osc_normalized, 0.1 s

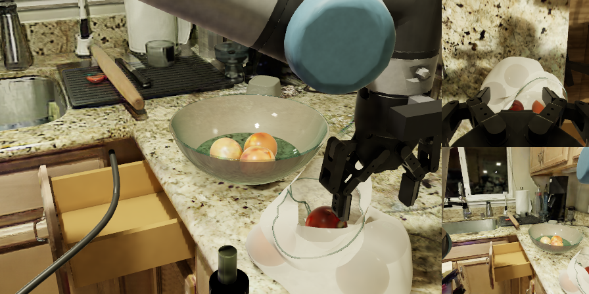R 553 -290 141, 0 0 -100, -94 34 0, 85. Camera 80 -570 488, 57 68 -46, 77 -64 0

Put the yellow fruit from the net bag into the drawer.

[-0.001, 0.001, -0.030, 0.000, 0.000, 0.000, -1.00]
